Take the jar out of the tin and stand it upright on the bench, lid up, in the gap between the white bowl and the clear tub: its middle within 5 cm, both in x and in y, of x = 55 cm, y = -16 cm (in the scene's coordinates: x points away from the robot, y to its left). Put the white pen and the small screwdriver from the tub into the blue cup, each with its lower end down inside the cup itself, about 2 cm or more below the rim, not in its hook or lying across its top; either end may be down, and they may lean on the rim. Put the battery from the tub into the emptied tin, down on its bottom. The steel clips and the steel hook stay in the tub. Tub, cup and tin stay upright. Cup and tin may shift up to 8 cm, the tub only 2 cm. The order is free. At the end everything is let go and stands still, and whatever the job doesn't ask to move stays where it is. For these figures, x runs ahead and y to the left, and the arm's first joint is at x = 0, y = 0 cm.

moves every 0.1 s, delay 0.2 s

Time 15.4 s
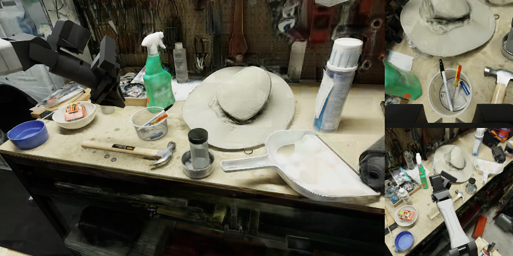C536 R445585401567567533513533406019

R511522499498507504500
R511522499498506503500
R512522499498506503500
R513523499497506504500
R513523499497507504500
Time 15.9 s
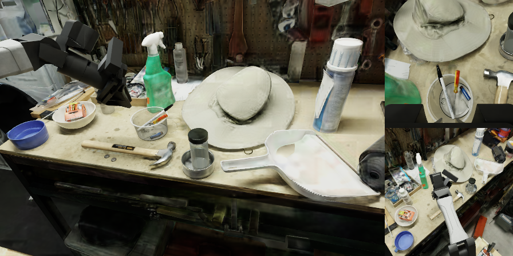C536 R449586402568567530506535407019

R510523499497506503500
R507522498497504503500
R505520498497503503500
R504520498497502503500
R504520498496502503500
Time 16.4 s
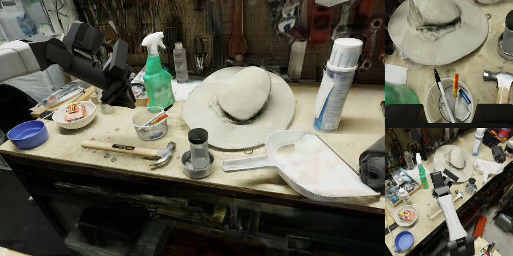C536 R451587402569567527502536407019

R504520497496502503500
R504518498497502503500
R502512498
R501504499
hold
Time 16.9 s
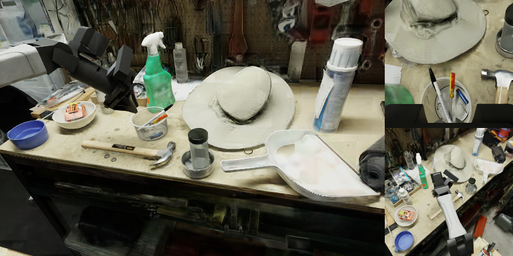C536 R452592402567570524499533406019

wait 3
R508504502499500499500
R517510504499501499500
R525518504498502499500
R526524502496502500500
R521521501496502501500
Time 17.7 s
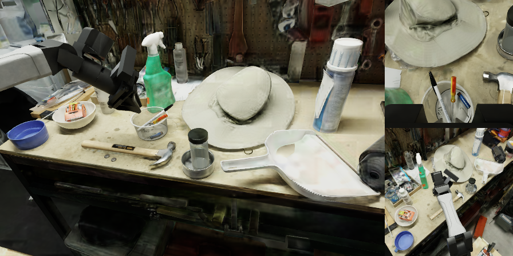C536 R455592403569569524498534406019

R516516502496501500500
R513511504
R510508504
R508510502
R506512500
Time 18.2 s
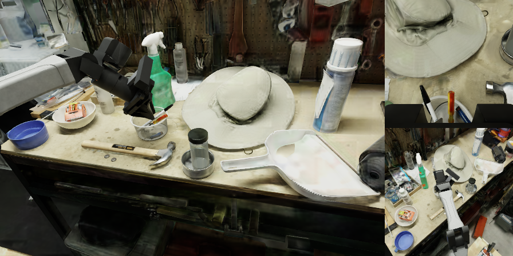C536 R463599405569570519495532405019

R505512500
R504512501
R504512502
R504512502
R503509501
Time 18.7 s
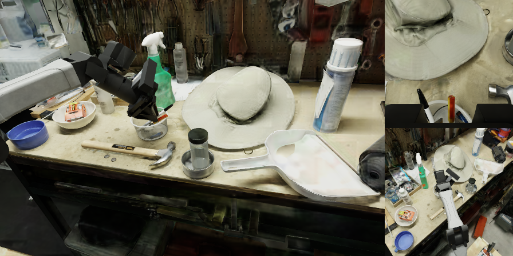C536 R465602405569570519494531405019

R502509500
R501510499
R501509499
R501509499
R501509499
R500509499
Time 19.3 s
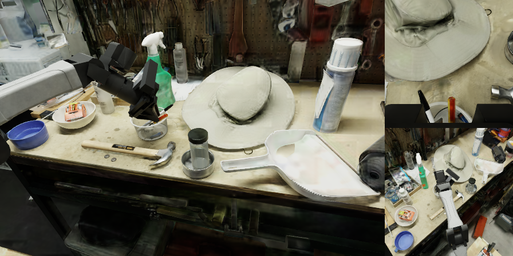C536 R466602406569569520495532405019

R500509499
R499507499
R499504499
R499503499
hold
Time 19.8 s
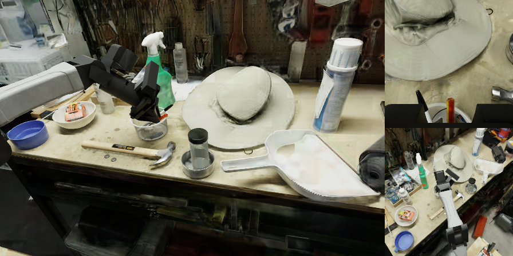C536 R466605406569570519496530405019

hold
R499499500500501500481
R500499500500500500481
R500498500500500500492
R500498501500500500492
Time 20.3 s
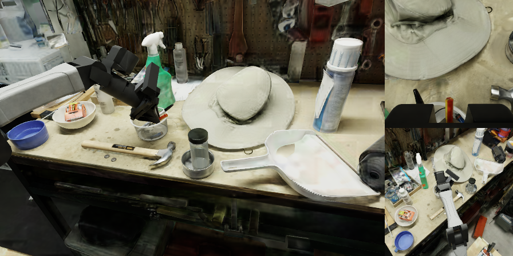C536 R466605405569570519496529405008

R500498501501500499492
R502490500502501498492
R502484497503501498492
R501473494503501496492
R502462492505501495492
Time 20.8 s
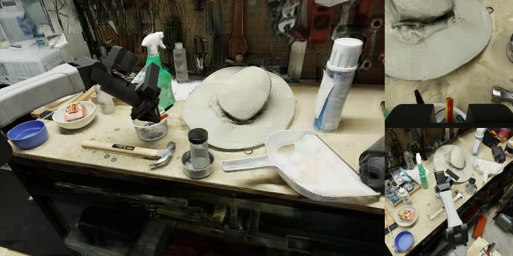C536 R466605406569570519496530405008

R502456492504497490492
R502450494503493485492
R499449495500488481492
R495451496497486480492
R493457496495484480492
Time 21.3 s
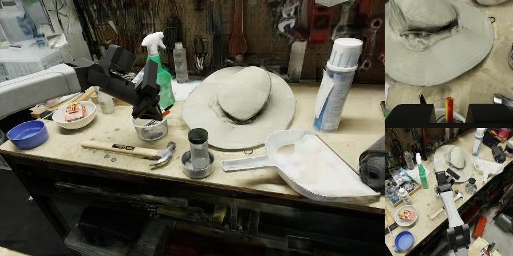C536 R469599406575561525504533406008

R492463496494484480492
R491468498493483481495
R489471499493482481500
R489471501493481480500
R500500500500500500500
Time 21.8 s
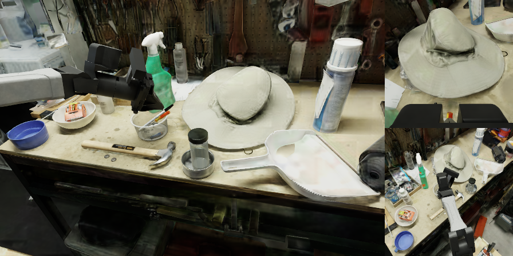C536 R471592406584541536527525407000

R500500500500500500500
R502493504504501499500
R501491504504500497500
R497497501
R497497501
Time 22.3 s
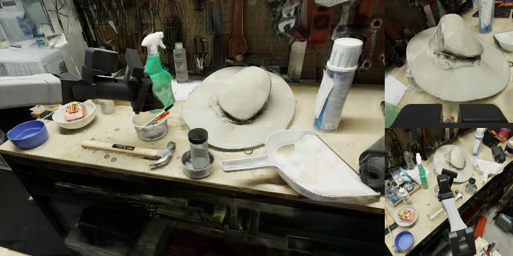C536 R471592406584538539533522408000

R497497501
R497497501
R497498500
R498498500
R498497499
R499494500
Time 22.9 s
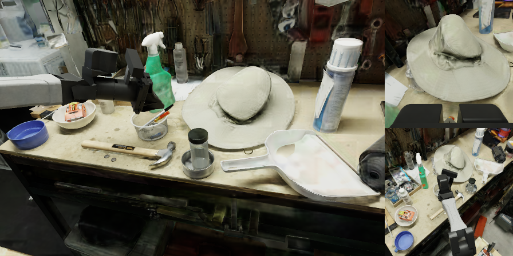C536 R471592406584538539533522408000

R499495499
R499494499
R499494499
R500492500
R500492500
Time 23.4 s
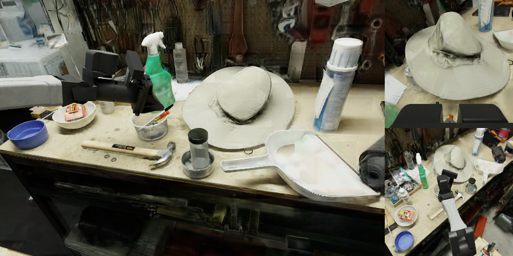C536 R471593406584539539532522408000

R500492500
R500494500
R500498500500500500500
R500502500
R500503500
R500503500
R500503500
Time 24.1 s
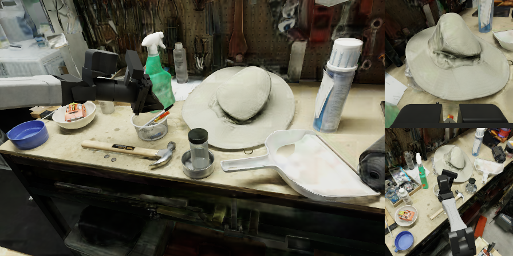C536 R471593406584538539532522408000

R500503500
R500503500
R500503500
R500503500
R500503500
R500503500
R500502500
R500502500
R500502500
R500502500
R500502500
hold
R500502500
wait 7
R497502498501498504519
R493502496502497509519
R487501495505494515515
R486491494510492518500
R487480494514491518500
R487470497516491517500
R491464502515492511500
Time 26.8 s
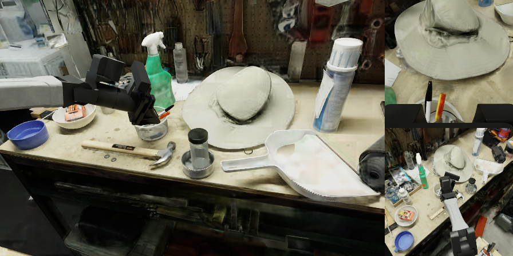C536 R465603401571558541530528409020

R491464506514493509500
R491468506512493508500
R491469505511493507500
R493470503511494506500
R496471504510495503500
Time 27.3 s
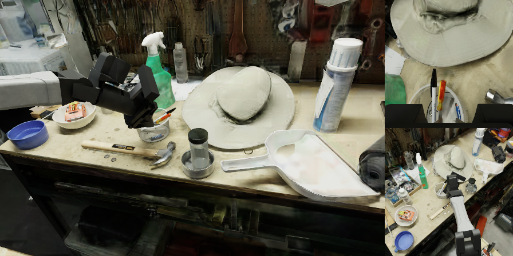C536 R461601399557566550528541413020

R496471503509495504500
R494471502509495505500
R497471503508496503500
R500474504507497500500
R501475505506498498500
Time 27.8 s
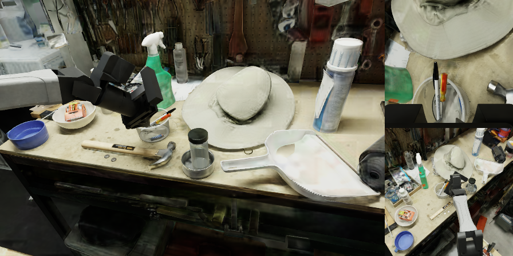C536 R458600397548569555526548416020

R501477505506498498500
R502477505505498497500
R502477504505499497500
R503479503504499497500
R502485501503499498500
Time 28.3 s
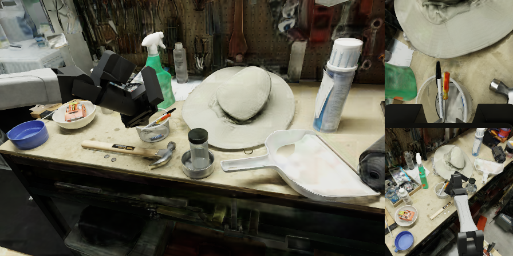C536 R458597398547567557527551418020

R501490500
R500495499
hold
hold
hold
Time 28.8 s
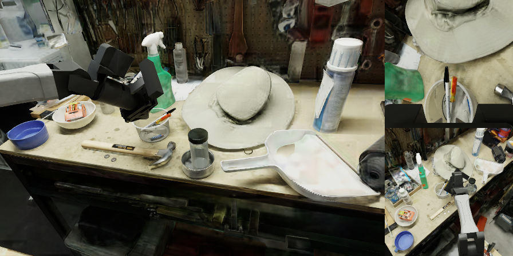C536 R459593399547565560528553420020

hold
R503500502498504498500
R505500503497507497500
R508500504495510496500
R509502505493513495500
R509505508492513495500
R509512508491514496500
R512519507490515496500
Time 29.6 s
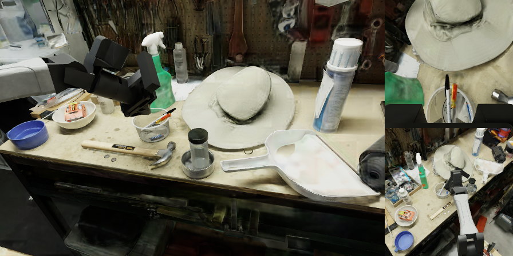C536 R461588399557563553524549416020

R514529506489516498500
R514537505488516499500
R513538506488516499500
R513535506489516498500
R513530506489516497500
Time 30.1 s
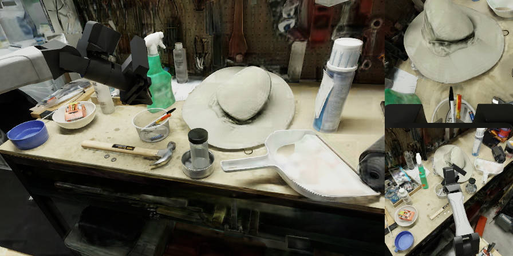C536 R465584401569561539514541410020

R511534506490513499500
R510538505491510500500
R508542505492508501500
R506544504492506503500
R503543505493504503500
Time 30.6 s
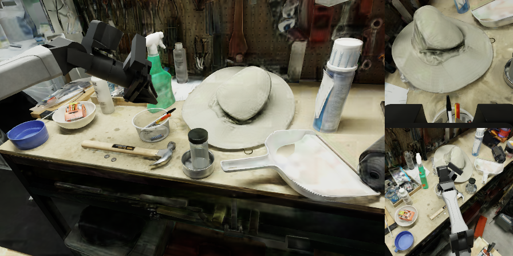C536 R468585403577559526504536407020

R502542507494502503500
R501542508494501504500
R499545506493501505500
R499544506493501505500
R498541506493501504500
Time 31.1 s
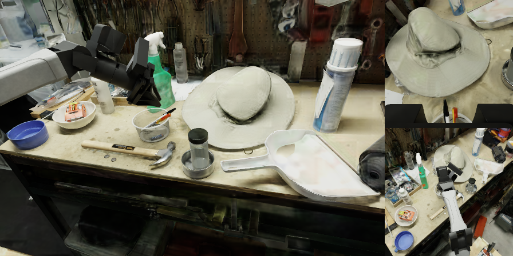C536 R470587403578558523501535406020

R498538506494501504500
R498537506494501504500
R498537506494500504500
R498533505495500504500
R499522502496500503500
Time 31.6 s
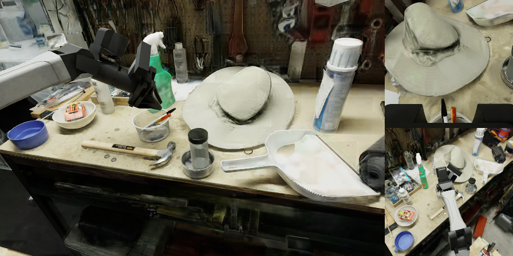C536 R470593404577560521500532405020

R500509499
hold
R502494500
R501494500
R501496500
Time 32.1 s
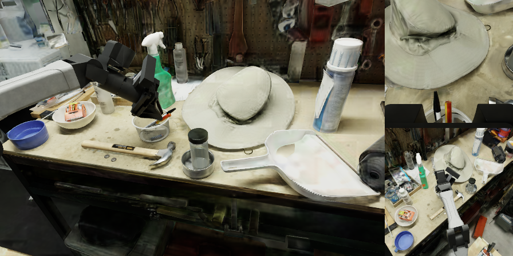C536 R469599404575564518499528404020

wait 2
R501505500
R501509500
R500512500499500501500
R497518497496500503500
R498517497497500503500
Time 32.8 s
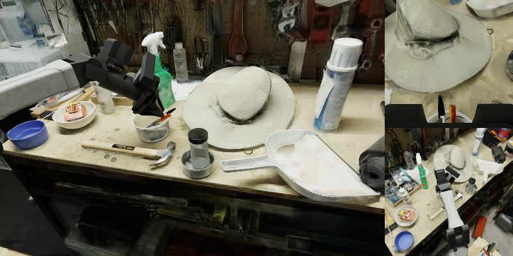C536 R470598405576562520500530405020

R498517498497500503500
R498520498496500503500
R498523498496500504500
R498522498496500504500
R499517499497500503500
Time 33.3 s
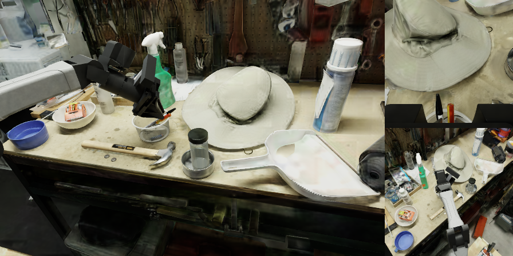C536 R470600405576563519500529404020

R500510500
R500504501
hold
hold
R500503500
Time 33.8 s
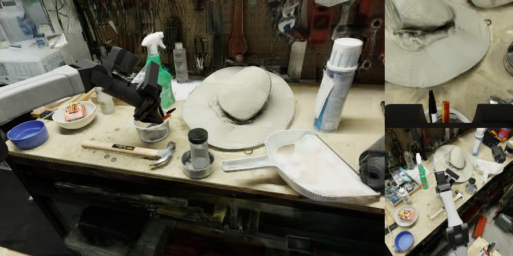C536 R470604404574565517499526404020

R500503500
R500503500
R500503500
hold
hold
hold
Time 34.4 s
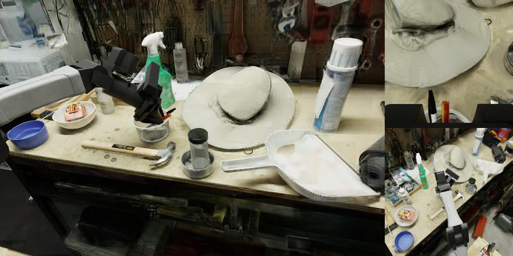C536 R470605404574565517499526403020

R500500500500500500480
R500499500500500500480
R500500500500500500492
R500500500500500500492
R500501500500500500492
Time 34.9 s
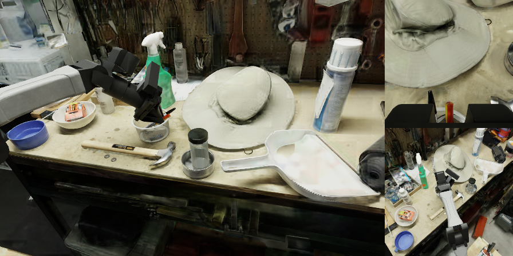C536 R470605405574565517499526404008

R500493498501500499492
R501485496502500498492
R502473494503500496492
R502461492504499494492
R501456493503495488492
R499450494502490482492
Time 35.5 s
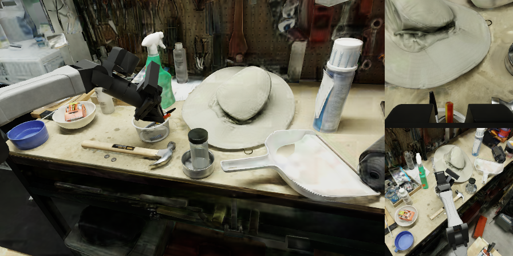C536 R470604405574565517499527404008

R496449492499487479492
R494453490495485479492
R493462490493484479492
R491470492491483479492
R490476493491482479492
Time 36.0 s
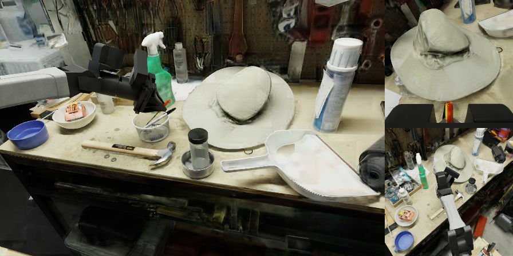C536 R473593406585544529516531406008

R490477494490482479492
R489477495491481478492
R489475496491481477492
R489478496491482477492
R491480495492482477492
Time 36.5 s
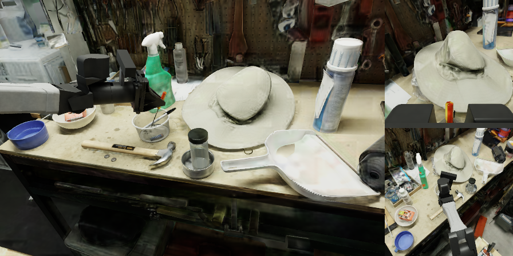C536 R472588407587521545542518411008

R492483494492483477492
R493485494492483478492
R492485495493486481492
R492486496494488484492
R493489496495491489492
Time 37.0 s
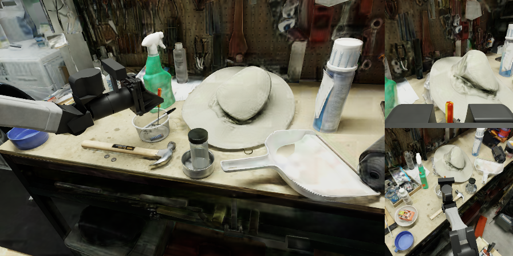C536 R471586408579501561561499421008

R494491495496494493492
R495492493497497496492
R496492493498498497492
R497491492499499497492
R497491492
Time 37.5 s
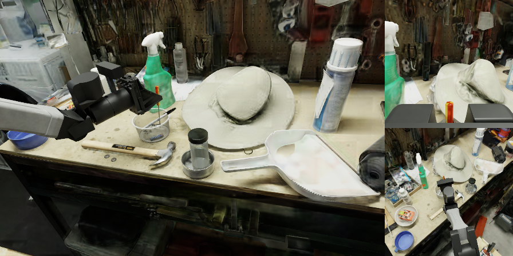C536 R470585409573497568567490427008

R498489493
R498485495501500497492
R498484497502500497492
R499489499
hold
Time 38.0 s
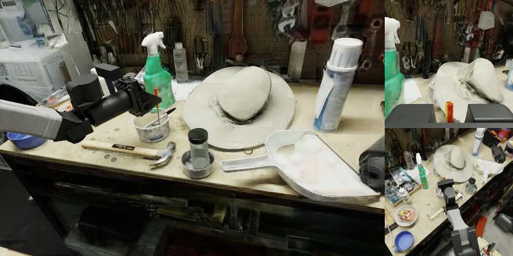C536 R469583407573495569568488427008

R500506500
R500507501
R500506501
R501505501
R501505501
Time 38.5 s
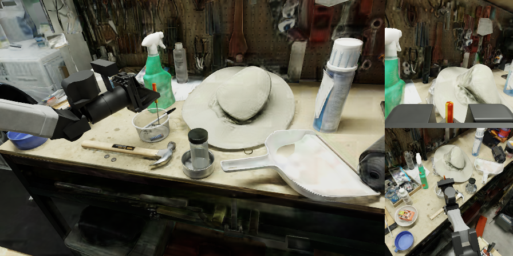C536 R469582407573494569568488427008

R501505501
R501505501
R501504501
R501504501
R501504501
R501504501
R501504500
R501504500
R501504500
R500508498498500498492
R499512496496501495492
R499519496495501496492
R500525497494501499492
R501524499494500500492
R500519499496500500492
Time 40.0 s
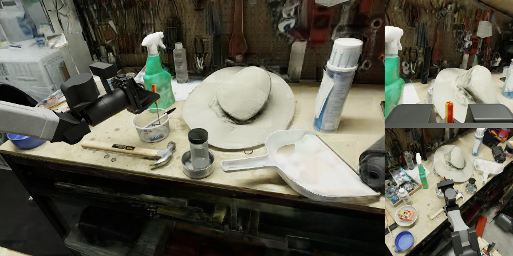C536 R469583407572493569567484427008

R500513499497500500492
R500512499
R500514499
R500516500497500501492
R500516499497500501492
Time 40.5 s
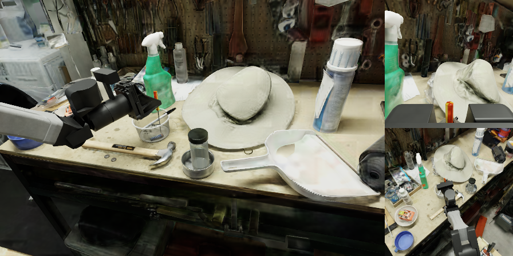C536 R469588407573495569567483428008

R500513499
R500510499
R499508499
R499507499
R499507499
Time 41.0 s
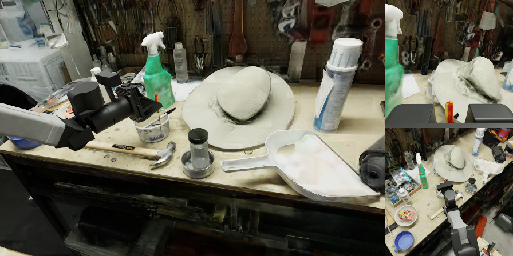C536 R469590407573496569567482428008

R499507499
R500506499
R500504500
hold
hold
hold
